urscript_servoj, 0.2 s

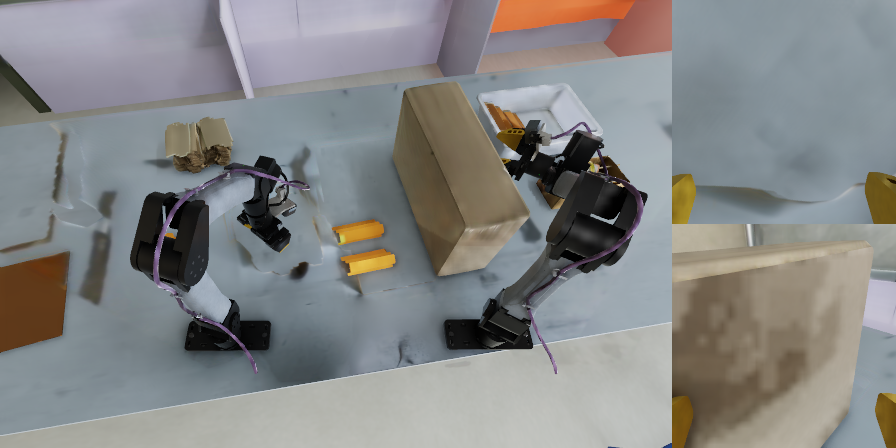R joints -29 104 60 14 -83 -28, 413 -348 206, 56 83 -5, 83 -56 -3, 92. L joints -17 93 57 -56 0 24, 251 235 52, -3 1 -100, -65 -76 1, 84. Camera -189 40 879, 50 1 -87, 0 -100 -1
servoj([-0.5012, 1.8080, 1.0429, 0.2416, -1.4572, -0.4921]) # right
rq_move(2) # right
servoj([-0.2910, 1.6307, 1.0029, -0.9713, -0.0016, 0.4105]) # left
rq_move(25) # left

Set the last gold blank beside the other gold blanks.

servoj([-0.4942, 1.8040, 1.0469, 0.2260, -1.4644, -0.4975]) # right
rq_move(0) # right
servoj([-0.1509, 1.5525, 0.9454, -0.9743, -0.0053, 0.3633]) # left
rq_move(23) # left
